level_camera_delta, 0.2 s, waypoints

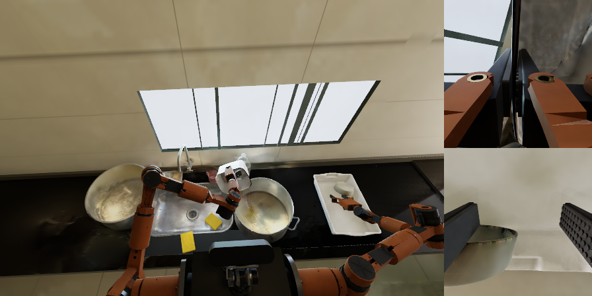R 758 1247 617, 0 67 74, -100 1 -1, 71. L 23 879 598, -3 60 80, 34 76 -56, 3. Camera 1269, -2 76 65, 100 2 0

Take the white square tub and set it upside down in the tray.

R499495473495500501502 L498498500500501500497
